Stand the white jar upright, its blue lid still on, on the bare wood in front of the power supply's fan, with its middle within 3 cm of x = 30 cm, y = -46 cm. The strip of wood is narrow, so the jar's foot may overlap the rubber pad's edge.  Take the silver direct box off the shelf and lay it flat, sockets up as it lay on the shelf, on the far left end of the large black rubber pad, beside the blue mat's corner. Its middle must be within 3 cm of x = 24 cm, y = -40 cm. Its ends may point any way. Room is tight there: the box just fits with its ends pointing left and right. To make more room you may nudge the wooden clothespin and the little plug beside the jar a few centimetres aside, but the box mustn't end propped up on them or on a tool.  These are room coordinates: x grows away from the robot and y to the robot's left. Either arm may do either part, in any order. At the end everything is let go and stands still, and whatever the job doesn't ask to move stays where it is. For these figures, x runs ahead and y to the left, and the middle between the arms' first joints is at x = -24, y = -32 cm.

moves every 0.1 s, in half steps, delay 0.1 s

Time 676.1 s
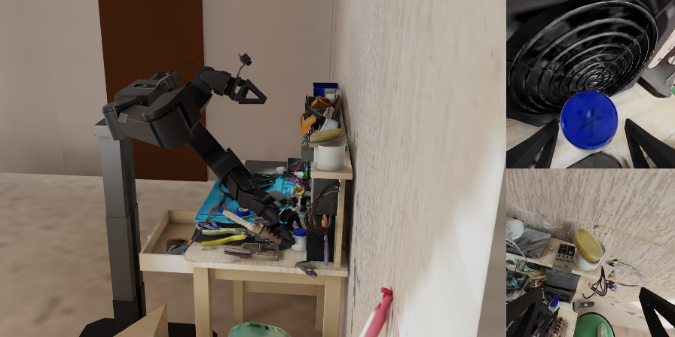C520 R510589655594534490499474404099e443586594 L539711670571558459450500414068e480670760

R532572517510498503493 L464470518
R537578524510496501493e542534516 L454470525
R534572520510496499491e540536514 L447462530
R530568517508498501500 L445454530498506500500
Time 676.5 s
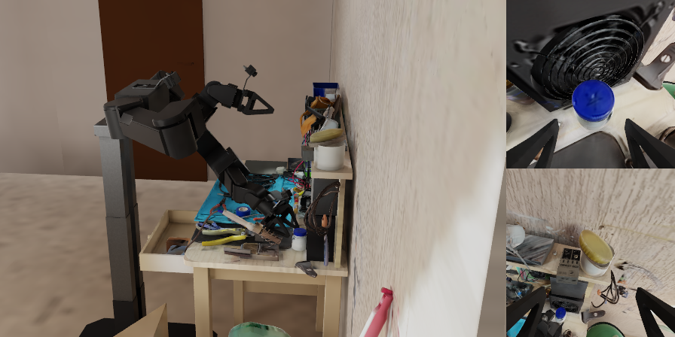C520 R517601658595531494500481402090e449592595 L532705675571558460450501413068e480671765

R522554514506500503500 L456460521498506500500
R528552515508500501500 L462456524
R536552514510500495500e527572511 L465448530500504500500
R527554507508500503500e521566508 L476458523500506498500
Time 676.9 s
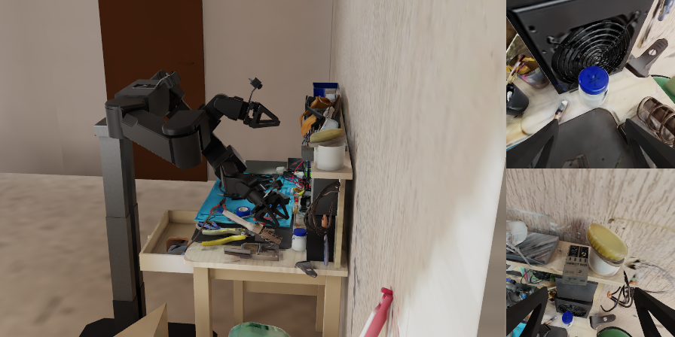C520 R520609661595530496501485401087e453598597 L525699680569560459449500414068e481670771

R527554509510500503492 L485448526500506496500
R533534509511502493492 L481444530
R525542509508500499495 L484452524
R523546508506500503500 L492462515500504496500e518476520
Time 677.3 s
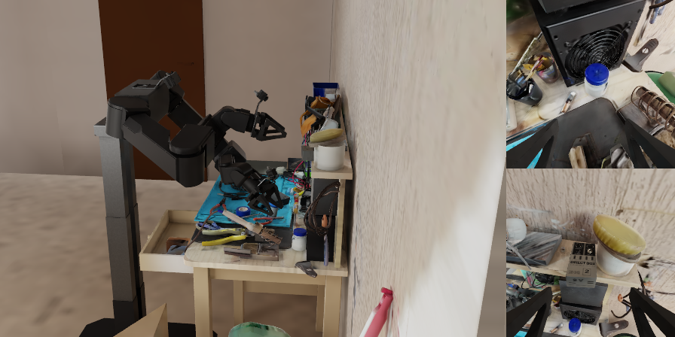C520 R525619663596529499502491400079e456610598 L521690685568560458447500415068e483667777

R523530504508502497500 L489474513e516478516
R525532505508502497500e507556511 L492474517500504500500
R519538510506500501500e505552512 L494480517
R514522502 L495488511
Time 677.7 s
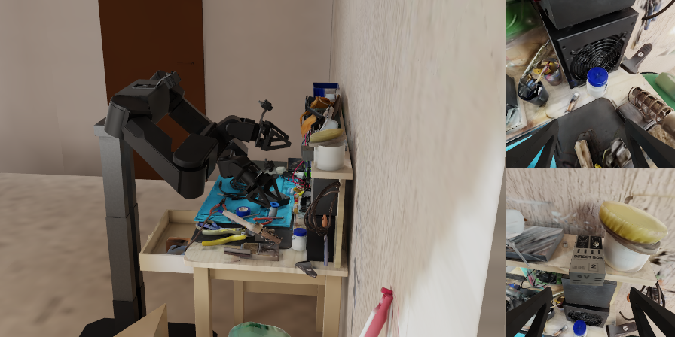C520 R529626665596528501502496400079e457619600 L519686687567560456445500416068e486664780

R512512501504502500493 L501490506
R512512501504502500493 L502494504
R513520505 L503496506
R511520505502500502500 L502496504
